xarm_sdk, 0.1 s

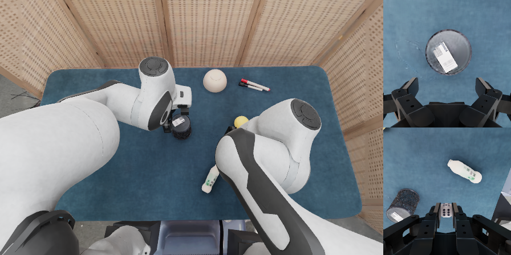R 343 -60 224, -4 34 -94, -99 -14 0, 17. L 476 143 142, 0 0 -100, -99 -13 0, 85. Camera 181 18 880, 34 5 -94, 11 -99 -1
right.set_servo_cartesian([342.7, -59.7, 223.9, -179.9, 20.1, -82.2])
right.set_gripper_position(166)
left.set_servo_cartesian([475.6, 143.1, 142.2, 180.0, -0.3, -82.4])
left.set_gripper_position(849)

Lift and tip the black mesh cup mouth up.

right.set_servo_cartesian([344.6, -58.7, 222.9, -180.1, 20.0, -82.3])
right.set_gripper_position(0)
left.set_servo_cartesian([474.4, 143.3, 141.9, 180.0, -0.2, -82.6])
